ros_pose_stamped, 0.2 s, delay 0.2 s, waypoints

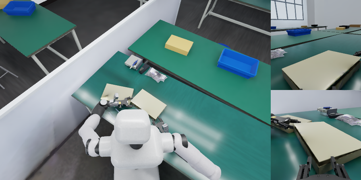R 280 -193 46, 92 37 -14, 37 -93 0, 46. L 461 8 50, 13 -98 -15, -99 -13 0, 70. Camera -154 14 1256, 53 -3 -85, -5 -100 0
right_pose: {position: {x: 0.2796, y: -0.1932, z: 0.0459}, orientation: {x: -0.743, y: -0.141, z: -0.643, w: 0.125}}
right_gripper: {position: 0.0458}
left_pose: {position: {x: 0.4612, y: 0.0084, z: 0.0502}, orientation: {x: 0.571, y: -0.500, z: 0.487, w: 0.431}}
left_gripper: {position: 0.0704}

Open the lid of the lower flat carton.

right_pose: {position: {x: 0.2828, y: -0.1940, z: 0.0702}, orientation: {x: -0.725, y: -0.142, z: -0.661, w: 0.128}}
right_gripper: {position: 0.0451}
left_pose: {position: {x: 0.4588, y: 0.0024, z: 0.0702}, orientation: {x: 0.554, y: -0.491, z: 0.498, w: 0.451}}
left_gripper: {position: 0.0697}
